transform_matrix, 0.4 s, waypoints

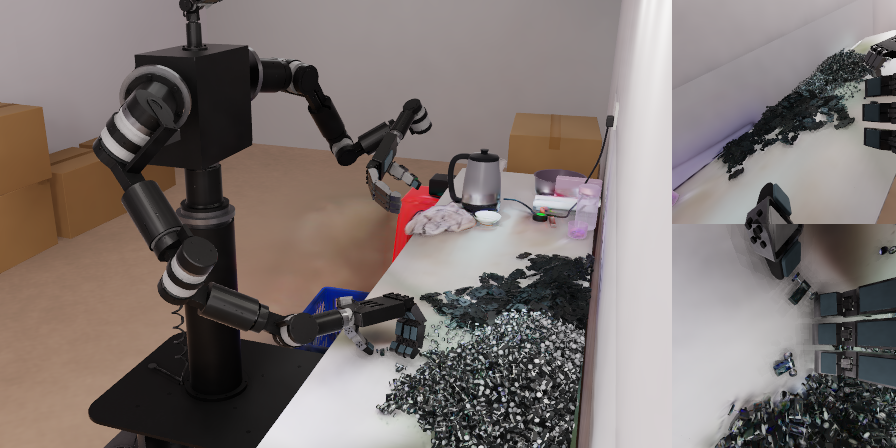R 513 -177 11, 12 -8 -99, -97 -22 -10, 43, tips -109 -65 131, -109 -111 131, -86 -132 132, -62 -151 125. L 421 437 234, 94 0 -35, 1 -100 3, 114, tips -112 41 144, -161 175 130, -136 197 130, -109 215 121. Camera 932 -1682 907, -32 88 -34, 94 34 0
right matrix: 0.207 -0.971 0.121 0.513 -0.973 -0.217 -0.082 -0.177 0.106 -0.101 -0.989 0.011; gripper: 0.043; thumb: -0.109 -0.065 0.131; index: -0.109 -0.111 0.131; middle: -0.086 -0.132 0.132; ring: -0.062 -0.151 0.125
left matrix: 0.353 0.010 0.935 0.421 0.028 -1.000 0.000 0.437 0.935 0.026 -0.353 0.234; gripper: 0.114; thumb: -0.112 0.041 0.144; index: -0.161 0.175 0.130; middle: -0.136 0.197 0.130; ring: -0.109 0.215 0.121

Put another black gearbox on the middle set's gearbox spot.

right matrix: 0.223 -0.966 0.127 0.516 -0.969 -0.234 -0.076 -0.178 0.104 -0.106 -0.989 0.008; gripper: 0.020; thumb: -0.109 -0.067 0.129; index: -0.103 -0.104 0.127; middle: -0.070 -0.111 0.123; ring: -0.048 -0.130 0.116
left matrix: 0.354 0.010 0.935 0.421 0.028 -1.000 0.000 0.437 0.935 0.026 -0.354 0.234; index: -0.161 0.174 0.130; middle: -0.135 0.196 0.130; ring: -0.109 0.215 0.122
